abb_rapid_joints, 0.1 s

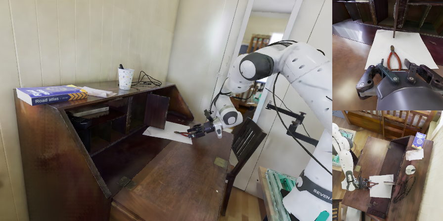R joints -22 51 -30 -111 109 107 33, 523 -370 -1, 81 29 -51, 34 -94 -1, 75. Camera 359 601 461, 32 -89 -32, -91 -38 17
MoveAbsJ [-22.5,50.7,-30.3,-111.1,108.6,107.3,32.8], vmax, fine, tool0;
g_MoveTo 75.2;

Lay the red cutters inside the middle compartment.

MoveAbsJ [-22.3,50.4,-30.3,-111.6,108.7,107.3,32.6], vmax, fine, tool0;
g_MoveTo 75.4;
